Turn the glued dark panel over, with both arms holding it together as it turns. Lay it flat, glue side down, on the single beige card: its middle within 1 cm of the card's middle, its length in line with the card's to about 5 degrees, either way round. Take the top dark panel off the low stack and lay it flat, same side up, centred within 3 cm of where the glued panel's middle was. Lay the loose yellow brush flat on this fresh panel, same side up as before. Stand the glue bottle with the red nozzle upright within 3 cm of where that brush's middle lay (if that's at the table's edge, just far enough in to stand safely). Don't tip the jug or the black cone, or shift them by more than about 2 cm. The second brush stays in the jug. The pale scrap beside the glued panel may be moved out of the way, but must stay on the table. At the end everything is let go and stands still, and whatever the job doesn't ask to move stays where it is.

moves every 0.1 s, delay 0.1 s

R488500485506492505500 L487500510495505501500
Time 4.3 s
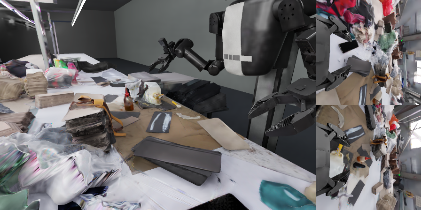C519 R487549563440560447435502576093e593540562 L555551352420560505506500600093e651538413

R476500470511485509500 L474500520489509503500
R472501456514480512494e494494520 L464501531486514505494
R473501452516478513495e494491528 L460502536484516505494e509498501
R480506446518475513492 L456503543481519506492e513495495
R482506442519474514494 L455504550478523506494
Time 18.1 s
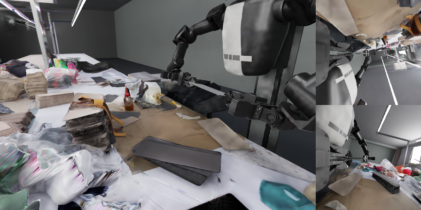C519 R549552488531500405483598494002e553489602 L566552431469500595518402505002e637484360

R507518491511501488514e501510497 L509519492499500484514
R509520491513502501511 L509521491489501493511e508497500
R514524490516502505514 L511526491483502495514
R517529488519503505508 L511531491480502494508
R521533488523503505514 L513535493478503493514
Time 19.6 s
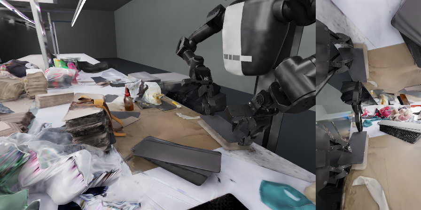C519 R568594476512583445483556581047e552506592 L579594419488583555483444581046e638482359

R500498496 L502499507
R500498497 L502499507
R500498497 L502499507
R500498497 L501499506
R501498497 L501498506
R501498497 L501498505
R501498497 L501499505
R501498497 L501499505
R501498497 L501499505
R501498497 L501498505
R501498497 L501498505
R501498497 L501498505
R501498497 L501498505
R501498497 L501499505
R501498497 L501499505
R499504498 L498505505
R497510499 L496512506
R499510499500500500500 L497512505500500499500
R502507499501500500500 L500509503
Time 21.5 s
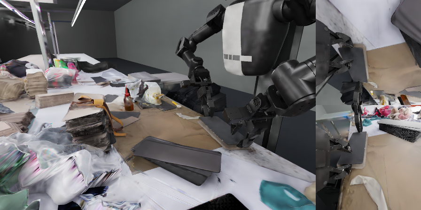C519 R566596476512583445483556581048e552507591 L578598420488583555484444581048e636484359

R502505501505500501500 L501506501496499499500
R501504503508500502500 L502505500492500498500
R500504504509500502500 L502503498491500498500
R500504506510500501500 L502503496491500498500
R500504506507500501500 L502502496494500499500
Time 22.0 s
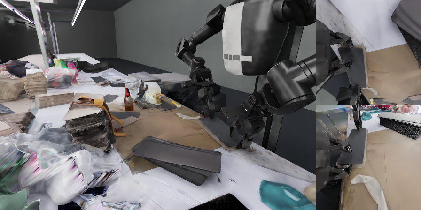C519 R567598476510588454482547586048e551510588 L578600420490588546482453586047e635485360

R499503505504500501500 L501502495496500499500
R498500510 L501499490498500500500
R498497514500500500500 L502496486500500500500
R498498511 L501497486
R499501506 L498500489
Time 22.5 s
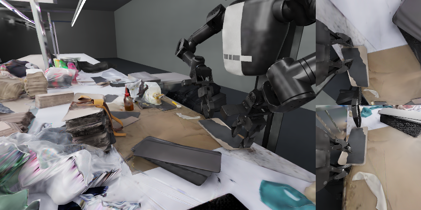C519 R566597479509590457481544588047e551509588 L579599418492589544482455587047e635484360

R500501503 L498501493
R500501503 L499501494
R500501503 L499501494
R500501503 L499501495
R500501502 L499501497
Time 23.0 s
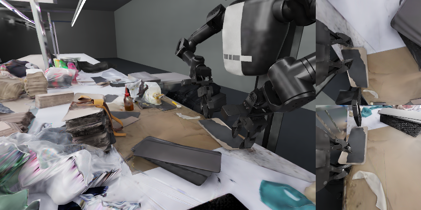C519 R566597480509590457481544588047e551508589 L579599417492590544482456588047e636483359

R500501502
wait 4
R497496508502491502500 L498493497502492503500
R493492517503482504500 L497486494504484505500
R477484533503478507500 L500473488505479504500
R469479546503476508500 L498462485505478505500
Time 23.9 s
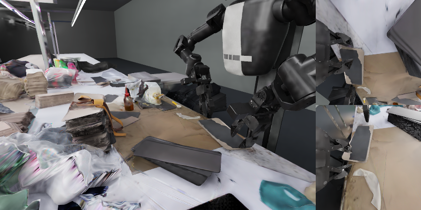C519 R567596484513591461468541586047e548505589 L576596414482588543474453584047e641480359

R463481553504475510500 L492464480505477506500
R463485554504473510500 L491471480506476506500
R461492559504471510500 L488487480506474506500
R459496562505471511500e508480513 L486499481507474507500
R459497566505471510500e513482515 L484505483507474506500
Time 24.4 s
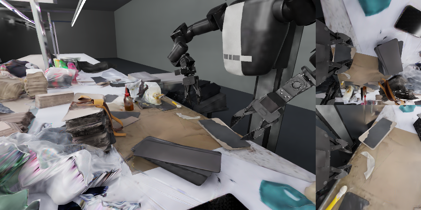C519 R551589516516596478421526555047e548486599 L568581402450579536446439558047e655465362

R461496566504470509500 L481507481507474505500
R464496564505470510500 L478506485507475506500
R471497556505472509500 L479507486507475507500
R482498544504478506500e524485516 L490505497505487503500
R486498540505476505500e525487515 L494505500504488502500
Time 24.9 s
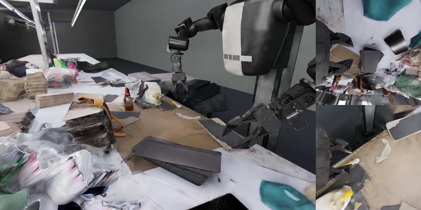C519 R534588544508599491401509513047e556477607 L557582391429568515435427523047e653470362

R489499538505474506500 L487503493505481505500
R495501526504475506500 L491504500506481506500
R500502518505478505500 L496503504506482505500
R503502506503487502500 L500503507504490502500
R504501502501497499500 L501502508
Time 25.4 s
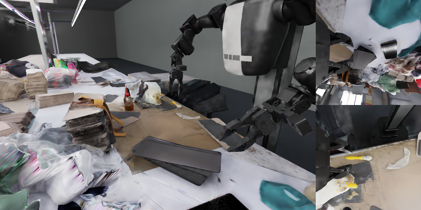C519 R528587558499600500404499472047e566472612 L553583387421561496439421498047e649476361

L502501503
L502501503
L502501503
L501501502
hold
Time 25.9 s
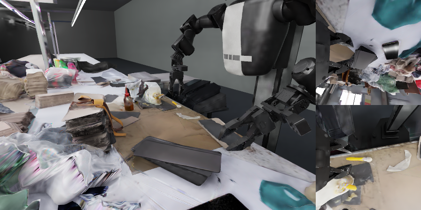C519 R529588558500600501404500471047e566472612 L553583388421561496439421497047e648477361

hold
R499510500500501500500 L497509494
R499520500500503500500 L494517487500501500500
R503526501500502500491 L487519488
R503526502500501499491 L481518494
R504523502500500499491 L475511500
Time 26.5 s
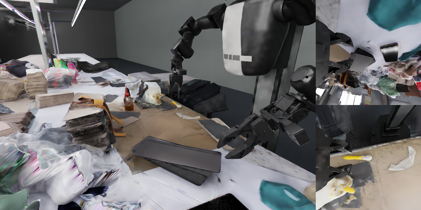C519 R527595558499600500404499473043e563475610 L550590385421562497438421497047e645480360

R502520501501500500495 L473505499
R504515501501500499492 L484500499500501501482
R503510501500500499493 L496500499500501501482
R502505502500500500474 L503501498500500500474
R502503501500500500477 L504501498500500499482
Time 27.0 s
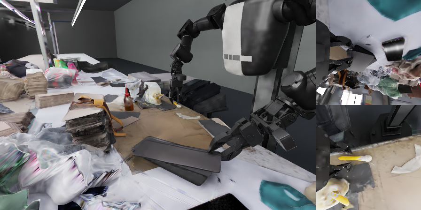C519 R528602558499600500404499473029e560479609 L543592385421561498439421498031e640485360

R502502501500500500475 L507499499500500499488
R502501501500500500482 L512498499500499499490
R502500500500500500482 L514498500500499499490
R502498500500500500482 L515499500499500499491
R502490500 L511494499499500505490
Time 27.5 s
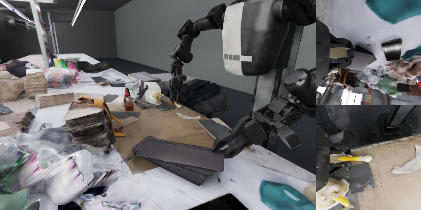C519 R528602558499600500404499473020e561479609 L546590385420560497440420498024e643483360

R501482501 L507489499500500510490
R498477500 L505485499500500512486
R497475500 L502481498499500513489
R497477500 L501481499499500513485
R497479499 L500481499500500512489
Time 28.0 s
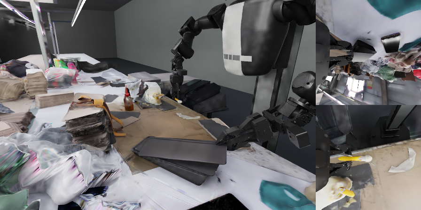C519 R529593558500600500404500473020e564475611 L547581385409541497459409499010e645482361

R498487499 L500486499500500512493
R498495499 L500489499500500512500
L501492500500500506500
L501491500
L500484500
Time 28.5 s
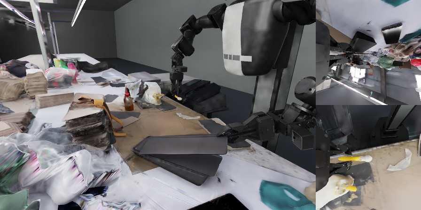C519 R529589558499600500404499473020e565472612 L547573385403524497476403499002e645483361

L499478499
L498484498
L498493498
L498497499
L498498500
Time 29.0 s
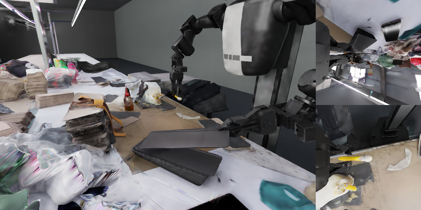C519 R528589558499600500404499473020e565472612 L547568385403524497476403499002e648479361

L498498499
L498498499
L498498500
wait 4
L498500508500506500499
L495500516500511500499
L489501531499514500499
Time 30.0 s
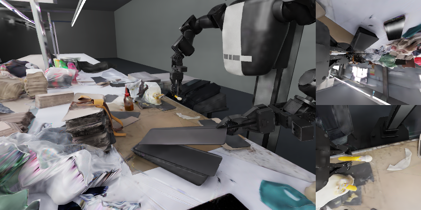C519 R528589558499600500404499473020e565472612 L546567388403524503476403500002e647480361

L483500547499516500499
L477499567501518500499
L473499576501519501499
R499499495 L473499578502519501499
R499499490 L475501572501519501499
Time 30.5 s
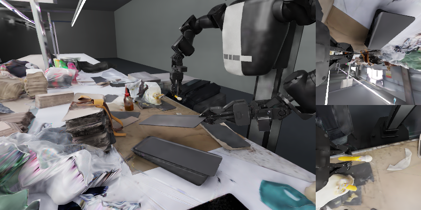C519 R528589558499600500404499473020e564473611 L536568417409525532477403509002e640487361

R497498475 L476515570500518501499
R496497464 L475527571501517500499e463547518
R492496449 L478534566501517500499e465547523
R491495442 L480535555501515500499
R488496438 L486528536500514500499
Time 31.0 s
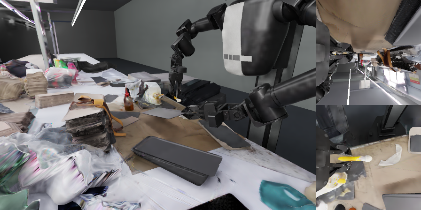C519 R526587543499600501403499474020e554482604 L524579452423524560481403515002e623505367

R487497440 L491517524500513500499
R482501446 L496516507494506495514
R478505448e473527455 L500518501490502491505
R473511449e477526452 L503518499486501486507
R472517448 L503518498483500483500
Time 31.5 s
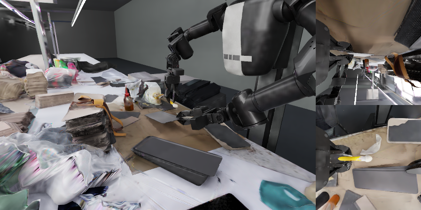C519 R517588514499600500404499473020e537495582 L521590459436538566474407527008e612509372

R471518452 L502516500482500483517e493498501
R470518455 L502517501482500482513e488503506
R476517465 L498512505483500483524
R480514473 L494504510483501484519
R487510483 L497500506488501489513
